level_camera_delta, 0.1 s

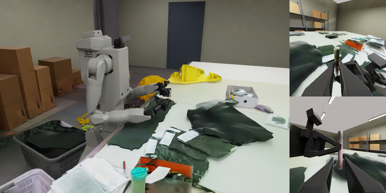R 200 656 1706, 78 -43 45, 49 -1 -87, 30. L 206 620 1715, 33 8 -94, -93 -12 -34, 13. Camera 881, 0 34 94, 100 0 0

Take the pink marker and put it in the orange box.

R500501500500500500470 L500500500500500500487
